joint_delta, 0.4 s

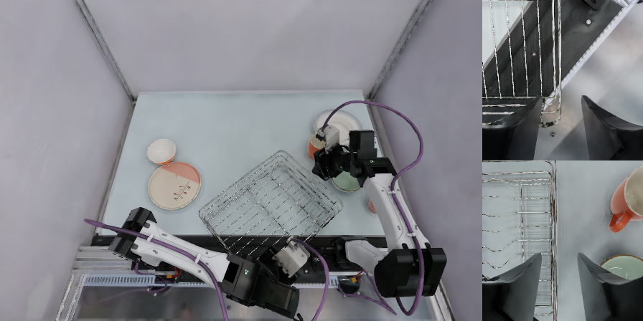R joints 2 63 54 -41 -28 -26, 270 -229 177, 55 49 -68, 64 -77 -3, 42. L joints -111 96 85 -58 -32 -54, -67 -58 169, 40 -47 -79, -77 -64 -1, 46. Camera -176 11 955, 52 2 -86, 1 -100 -2

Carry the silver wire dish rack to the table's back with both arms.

R506500495520501500501 L500500500500500500499
